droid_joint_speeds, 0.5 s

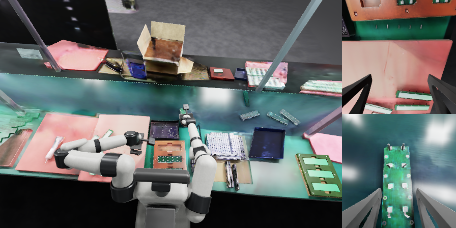R joints -24 0 -11 -56 12 35 0, 640 -129 23, 66 12 -74, 17 -98 0, 55. L joints -53 72 -75 -142 -6 59 -58, 291 173 168, -5 -1 -100, -100 -1 5, 89. Camera -154 -23 1235, 56 0 -83, 4 -100 3

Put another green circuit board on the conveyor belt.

[0.24, 0.36, -0.13, -0.96, 0.41, 0.54, 0.29, 0.38, 0.00, 0.00, 0.00, 0.00, 0.00, 0.00, 0.00, 0.01]
